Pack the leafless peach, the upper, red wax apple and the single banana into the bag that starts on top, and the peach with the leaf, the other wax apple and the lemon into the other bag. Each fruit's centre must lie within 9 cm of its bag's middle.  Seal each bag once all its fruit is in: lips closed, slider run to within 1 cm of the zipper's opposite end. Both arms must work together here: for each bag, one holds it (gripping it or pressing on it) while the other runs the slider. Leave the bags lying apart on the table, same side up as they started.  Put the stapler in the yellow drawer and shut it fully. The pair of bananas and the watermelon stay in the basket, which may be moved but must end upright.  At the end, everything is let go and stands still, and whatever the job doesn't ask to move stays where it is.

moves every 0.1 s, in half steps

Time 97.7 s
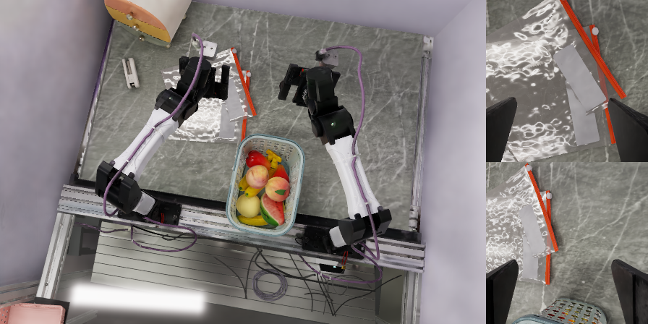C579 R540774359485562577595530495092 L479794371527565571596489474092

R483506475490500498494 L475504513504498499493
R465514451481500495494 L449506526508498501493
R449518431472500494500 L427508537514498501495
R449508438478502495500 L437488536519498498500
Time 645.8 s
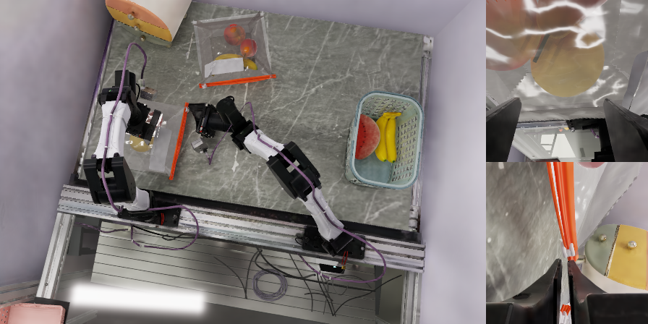C579 R456834361409536521465407509009 L417823333499600498595500469083

L509518526514498491500
L509518526514498491500
L509518526514498491500
L509518526514498491500
L509518526514498491500
L509518526514498491500
L509518526514498491500
L509518526514498491500
L509518526514498491500
L509518526514498491500
L509518526514498491500
L509518526514498491500
R500500497 L509518526514498491500
R498500494 L509518526514498491500
R497500490 L509518526514498491500
R496500488 L509518526514498491500
R495500484 L509518526514498491500
R495500481 L509518526514498491500
R493500482 L509518526514498491500
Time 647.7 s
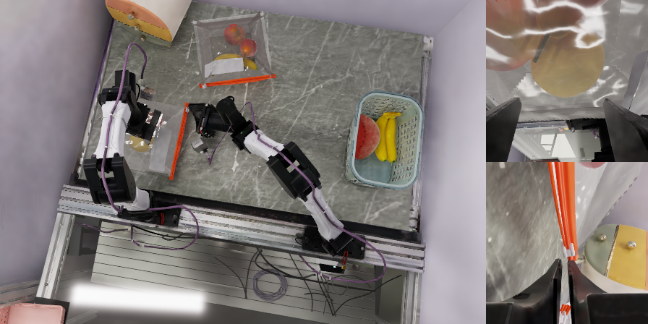C579 R457834361409536522465407508009 L417823333499600498595500469083

R493500482 L509518526514498491500
R495500481 L509518526514498491500
R495500481 L509518526514498491500
R495500481 L509518526514498491500
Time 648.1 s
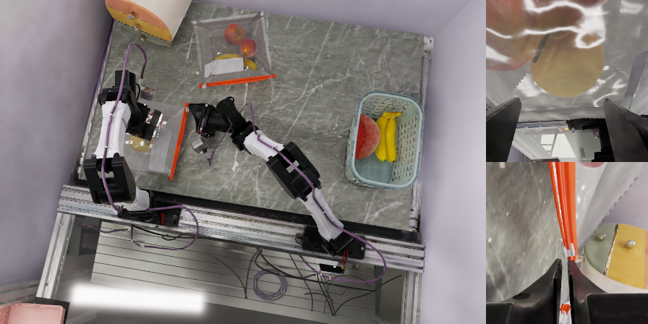C579 R457834361410536523465407508009 L417823333499600498595500469083

R495500484 L509518526514498491500
R496500485 L509518526514498491500
R496500485496496501500 L509518526514496491500
R494500487496496501500 L509518526514496491500
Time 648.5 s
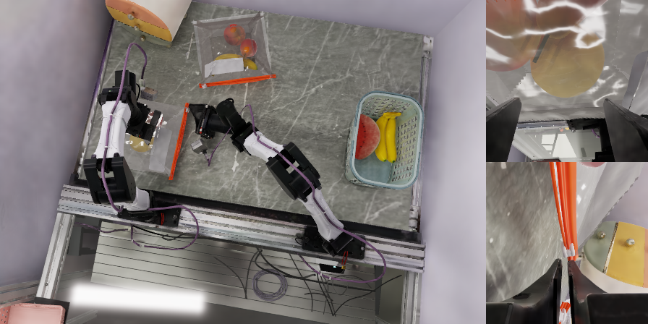C579 R457834361410536524464407508009 L417823333499600497595500468083

R494500487496496501500 L509518526514496491500
R494500489496496501500 L507518528514496491500
R494500489496496501500 L507518528514496491500
R494500489 L507518528514496491500
R494500489 L509518526514496491500
R495500491 L509518526514496491500
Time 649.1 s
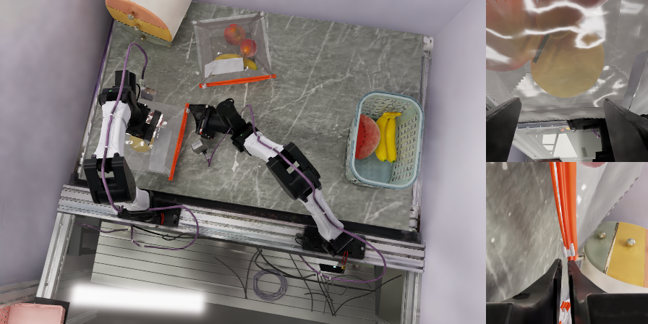C579 R457834360410537524464407508009 L417823333499600497595500468083

R494500492 L509518526514494491500
R494500492 L507518528514494491500
R494500492 L507518528514494491500
R494500492 L507518528514496491500
R494500492 L509518526514496491500
R494500492 L509518526514496491500
R495500494 L509518526514494491500
R495500494 L509518526514494491500
R495500494 L507518528514494491500
R495500494 L507518528514496491500
R495500494 L507518528514496491500
R495500494 L509516526514496491500
R495500494 L509516526514494491500
R497500497 L509516526514494491500
R499500498 L507518528514494491500
R501500502 L507516528514496491500
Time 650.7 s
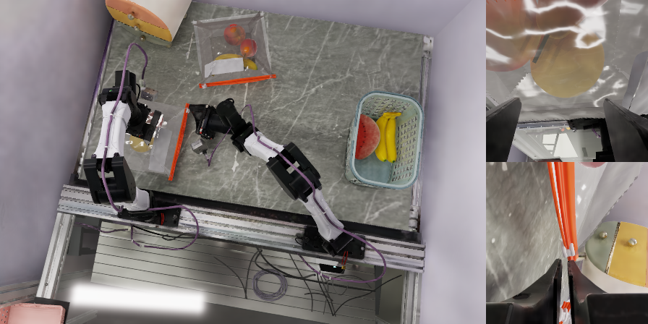C579 R457834360410537524464407509009 L417823332499600497595500468083

R503500503 L507516528514496491500
L510516528514496491500
R503500503 L510516528514494491500
R501500504500500500528 L510516528514494491500
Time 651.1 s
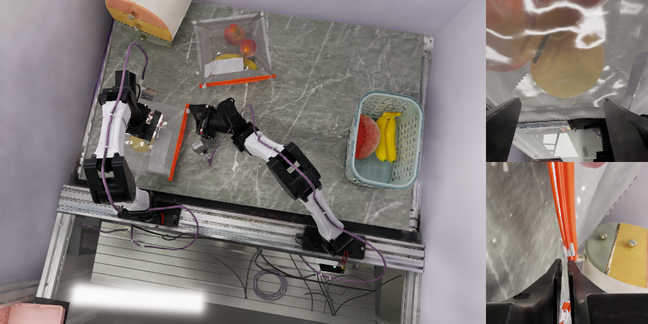C579 R457834360410537522465407509011 L417824332499600497595500468083

R501500504500500500528 L507516528514494491500
R504500507503502500522 L507516528514494491500
R519492539510516500500 L507516528514494491500
R526492551512520498500 L510516528514494491500
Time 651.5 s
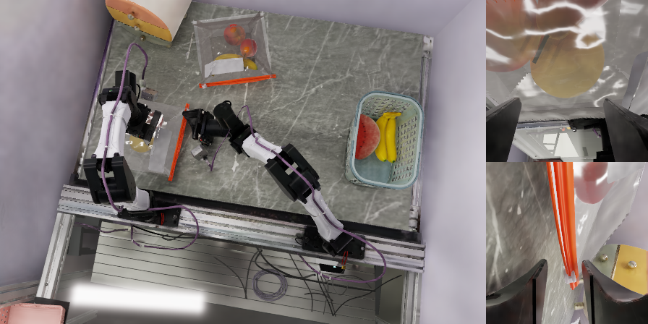C579 R453835353408537511464407510036 L417824332499600497595500468083

R527492555512522498500 L510516528514494491500
R526492554512522498500 L510516528514494491500
R521492545510518500500 L508516529514494491500
R518492537510516500500 L508516529514494491500
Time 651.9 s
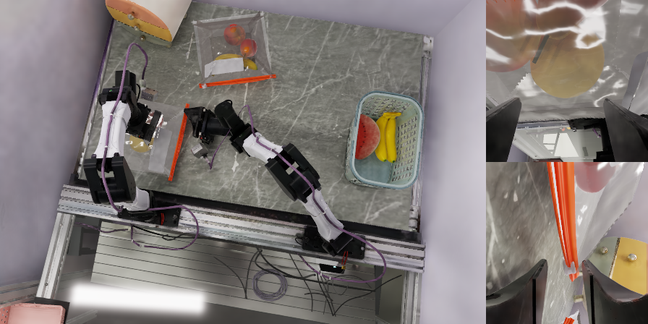C579 R455834356409537517464407510036 L417824332499600497595500468083

R512494527507510499500 L508516529514494491500
R503496513504506499500 L507516528514494491500
L508516529514494491500
R496498498 L508516529514494491500
